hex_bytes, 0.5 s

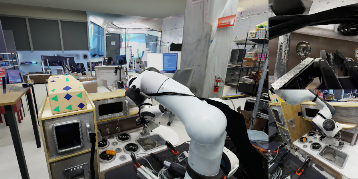R 30 644 1175, -49 69 53, -73 0 -68, 20. Camera 769, 0 26 97, 100 0 0

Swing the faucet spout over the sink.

8E57FA6F34B28044F4FFF
